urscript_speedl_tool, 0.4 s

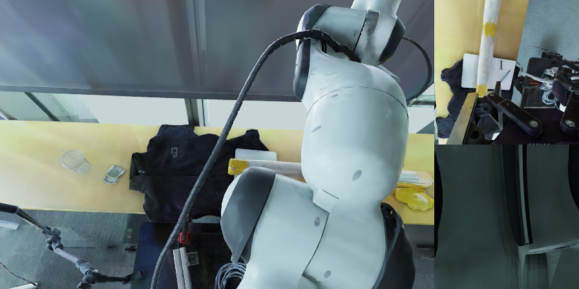R 325 574 403, 1 96 -27, 14 -27 -95, 85. Camera 1029, 0 87 50, 100 0 0

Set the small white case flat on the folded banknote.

speedl(in_tool([0.090, 0.073, -0.016, 0.06, 0.01, 0.00]), a=5)
rq_move(5)
